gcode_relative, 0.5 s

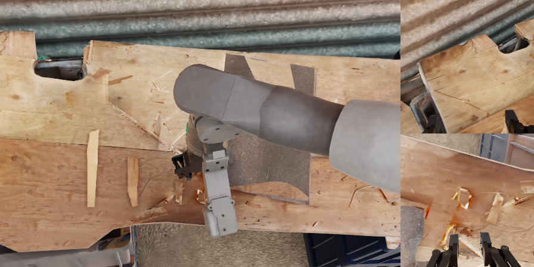R 414 -84 42, -1 0 -100, -21 98 0, 24. L 467 411 197, 74 -36 -57, -43 -90 1, 72. Camera 150 -2 845, 38 -10 -92, -4 -99 10

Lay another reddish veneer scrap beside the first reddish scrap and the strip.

T1 G91 G1 X27.0 Y-55.5 Z1.1 A0.1 B-0.4 C19.4 S33.8
